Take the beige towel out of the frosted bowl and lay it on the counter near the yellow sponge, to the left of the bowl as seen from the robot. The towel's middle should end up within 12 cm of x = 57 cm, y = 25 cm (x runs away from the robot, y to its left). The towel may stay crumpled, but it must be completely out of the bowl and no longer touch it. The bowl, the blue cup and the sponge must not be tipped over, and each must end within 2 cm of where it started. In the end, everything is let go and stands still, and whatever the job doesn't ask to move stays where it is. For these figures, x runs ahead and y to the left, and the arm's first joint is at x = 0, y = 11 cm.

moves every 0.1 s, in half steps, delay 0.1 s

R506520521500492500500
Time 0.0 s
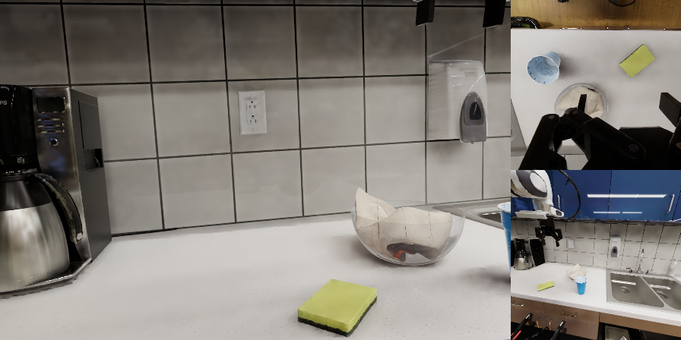C506 R562475349496599511402499480086e592407225

R514542542499482498500
R517552553499478498500
R524564566499470498500
R525568570499464496500
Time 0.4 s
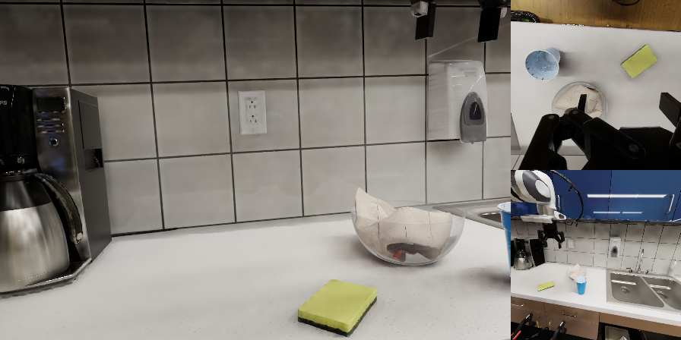C506 R563480353496599510404499474086e592405229

R522562565499464496500
R521562567499458496500
R522560572499454496500
R519544562499462496500
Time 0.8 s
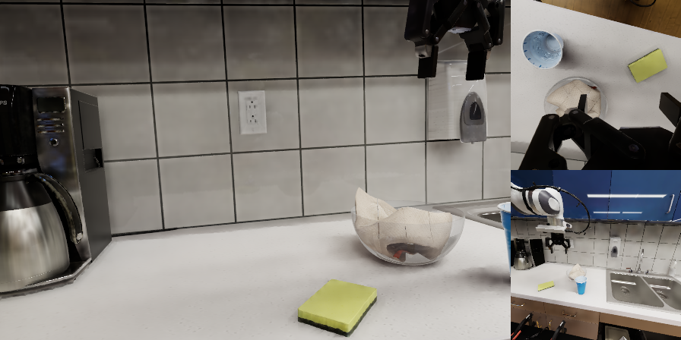C506 R567491362495600508411499454086e592401241

R519544567499458496500
R520548573500454494500
R515534559499464496500
R518540564500460494500
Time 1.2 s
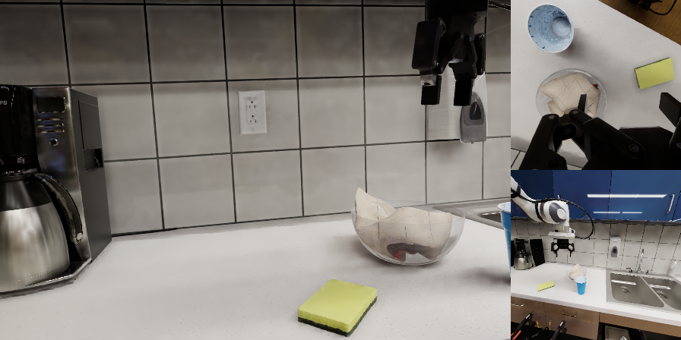C506 R569498369495600506420500440086e591400250

R519546568500454494500
R523554576500448494500
R526562581500444494500
R526566587498444493500
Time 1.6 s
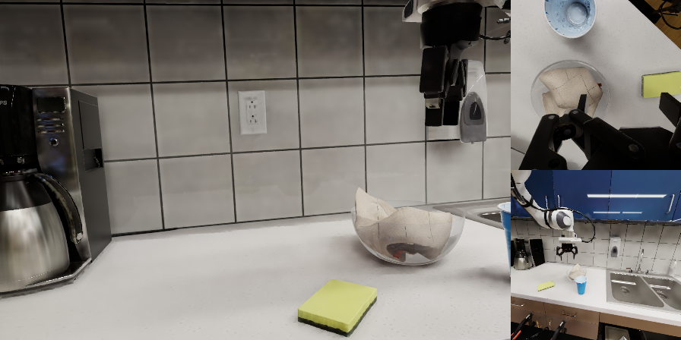C506 R572505376496600504435501424086e589399262

R525568589498444493500
R516548572499460496500
R514548571499462498500
R513548573500458500500
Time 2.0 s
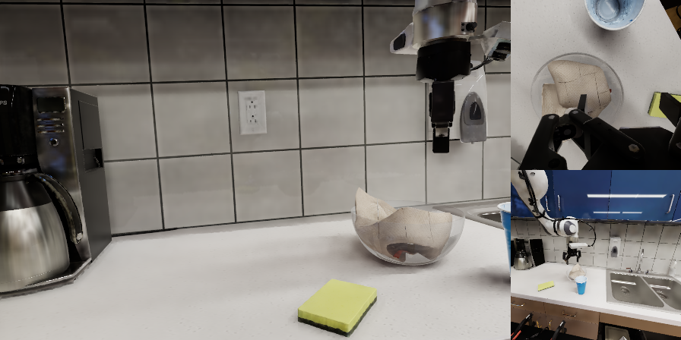C506 R576515385499600502456501410086e585400275

R511540566500464500500
R516548572500466500500
R517552574500466500500
R518554577500466500500
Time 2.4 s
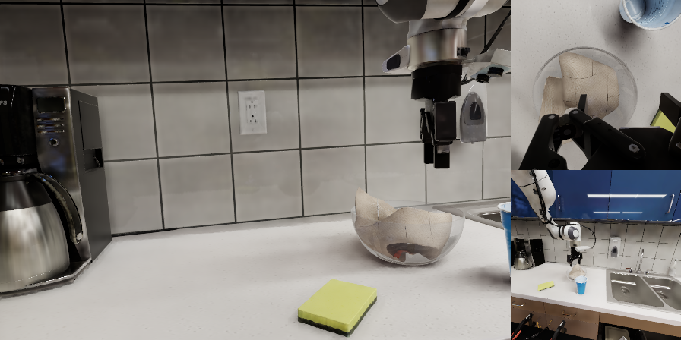C506 R578523393500600500475500403086e582404287

R516542563502474501500
R516538557502482501500
R513532552502486501500
R513526548504490501500
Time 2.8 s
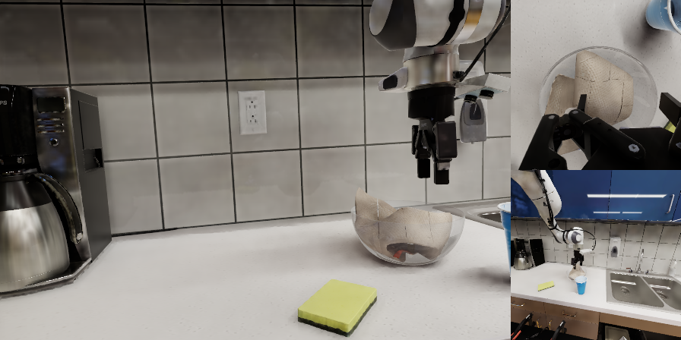C506 R580529399501600499485499401086e580407295

R509522545504492501500
R509518540503492503500
R506516535503494503500
R505512533503494503500
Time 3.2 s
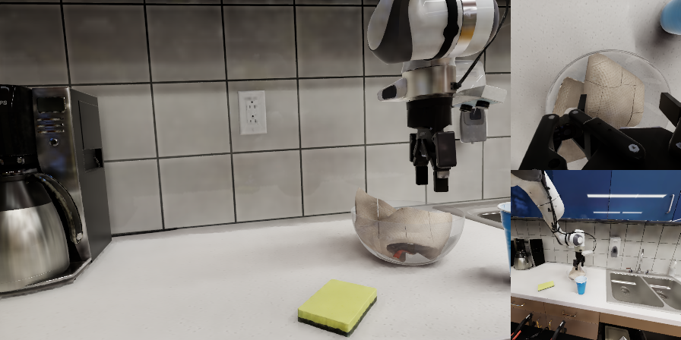C506 R581533403502600499489499401086e579409300

R505512531503494503500
R503512530503494503500
R502510528503496503500
R501508525
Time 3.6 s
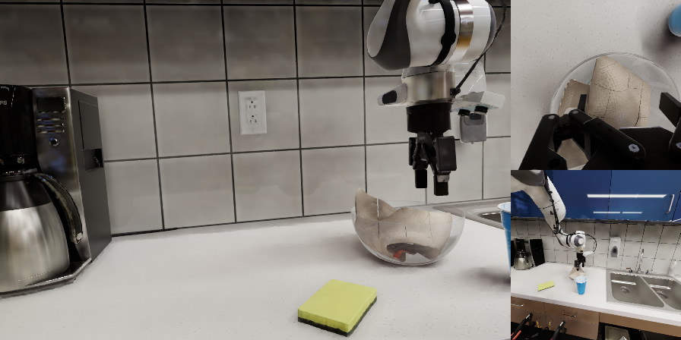C506 R582535406502600499491499400086e579411302

R500504521
R499500518
R497498516
R497498516
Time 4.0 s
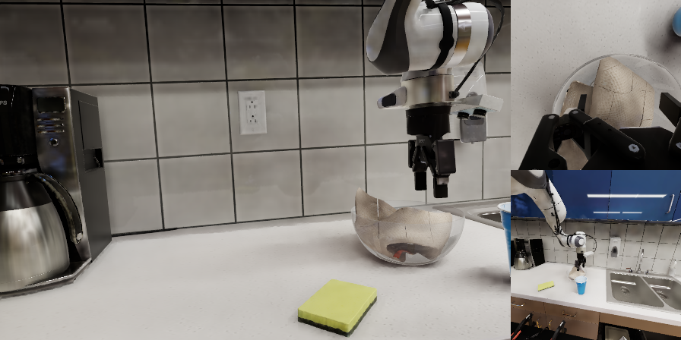C506 R582536407502600499491499400086e579412304

R498498514
R498498512
R500500508
R499500504
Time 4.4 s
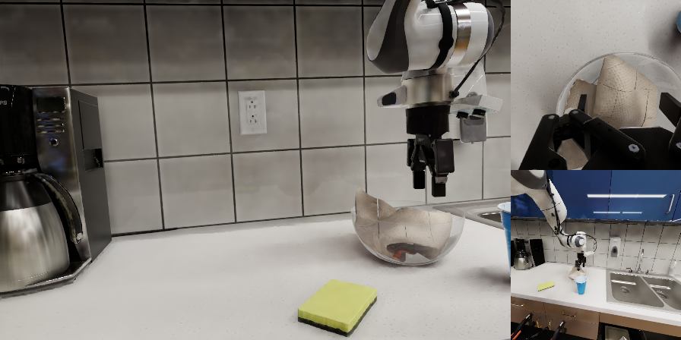C506 R582535408501600500492500400086e579412304

hold
hold
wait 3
R507518492500494500500
R513536485500488500500
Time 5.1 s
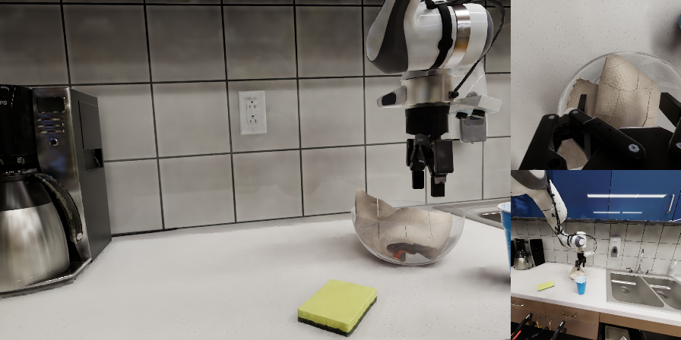C506 R582536408500600500492501400086e579412305

R513560485500490500500
R508570486498494499500
R503560489
R500552492
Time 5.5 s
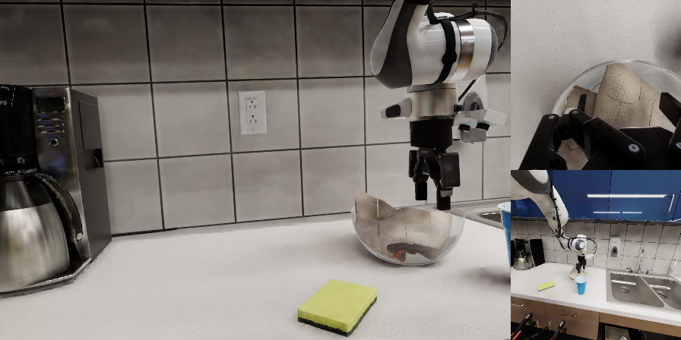C506 R584543408501600500496500400086e579414307

R500542494
R500534494
R500526494
R500522494
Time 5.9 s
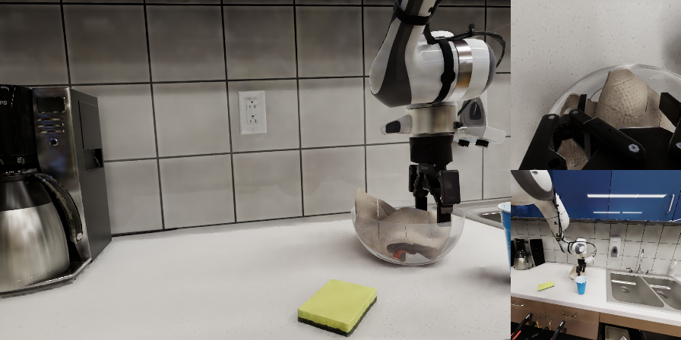C506 R584550407501600500497500400086e579417311

R500518494
R500518494
R500520494
R500514494
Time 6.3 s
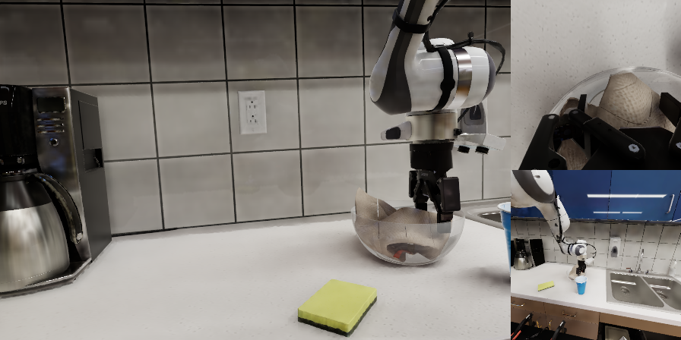C506 R584552407501600500497500400086e578418312

R500506494500500500460
R500496494502500501460
R500494494502500501460
R498494493500500500460
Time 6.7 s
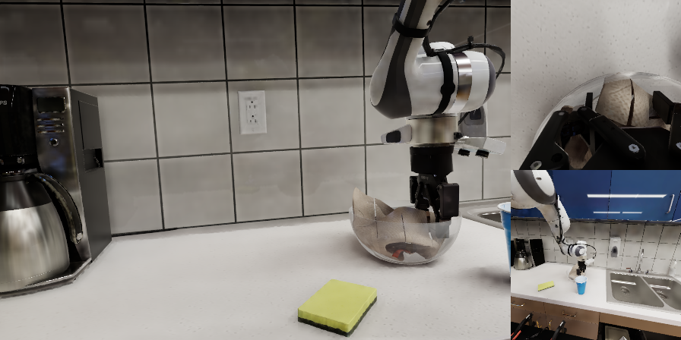C506 R584554408501600500497500400063e578419313

R499496491500500500460
R497502482498500501460
R498506479496500501460
R498506479496500501460
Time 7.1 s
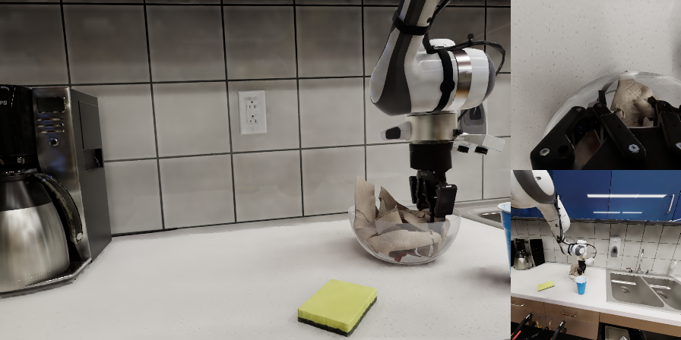C506 R584552409501600502496502400045e579418312

R498506479496500501460
R498506480
R498504480
R498502485
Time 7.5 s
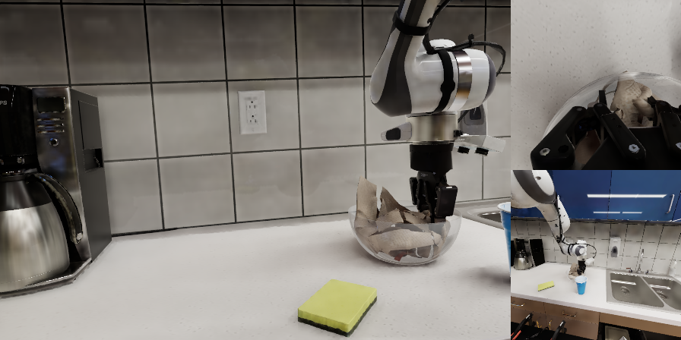C506 R584553408501600501496501400045e579418312

R500502487
R499502489
R500502492
R500502494
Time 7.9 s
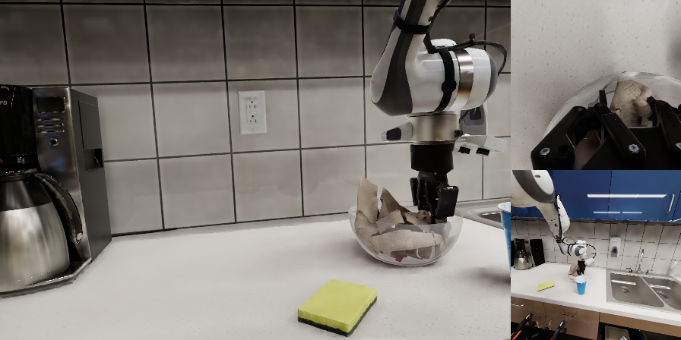C506 R584553407501600501496501400044e579418312

R501502496
R501502496
R501502496
R501502496
R501502496
R501502496
R501502496
R501502496
R501502496
R501474496
R501446496
R501402498
R503360503502500499460
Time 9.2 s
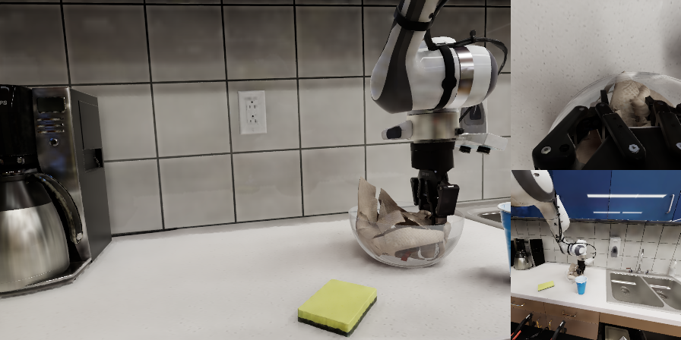C506 R583551406500600499496499400040e579417310

R505328510505500497461
R509356513505500497461
R510352514506502495461
R500362515504504495490
